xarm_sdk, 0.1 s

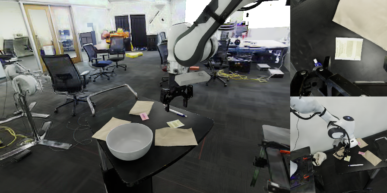R 549 -98 85, 0 5 -100, 63 78 4, 88. Camera 362 538 449, 43 -80 -41, -89 -45 -5
arm.set_servo_cartesian([548.8, -97.7, 85.5, 178.0, -1.8, 141.0])
arm.set_gripper_position(850)

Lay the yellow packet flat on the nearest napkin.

arm.set_servo_cartesian([560.9, -108.7, 59.2, 179.2, -0.8, 139.0])
